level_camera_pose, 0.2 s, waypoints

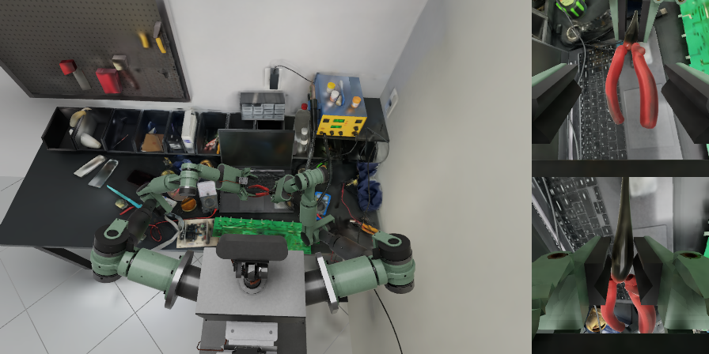R 61 1143 571, -22 92 33, -23 27 -93, 16. L -28 1088 576, 64 74 18, -9 32 -94, 60. Camera 1294, 2 87 50, 100 -2 0
R515786393478592533477527407016 L493772394564574518491532406060

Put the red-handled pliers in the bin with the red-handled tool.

R515785394478592533476527407000 L496775394565574519491532406062
